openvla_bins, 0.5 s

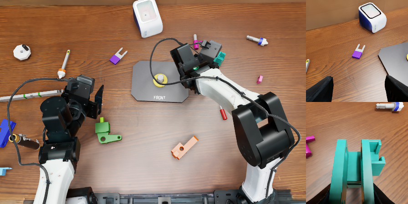R 196 -134 914, 48 -34 81, 84 44 -32, 37. L -182 -48 772, 23 -71 66, 95 30 -1, 57. Camera 896, 0 -31 -95

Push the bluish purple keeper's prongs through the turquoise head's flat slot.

118 122 120 99 114 97 0 129 93 175 111 136 154 146
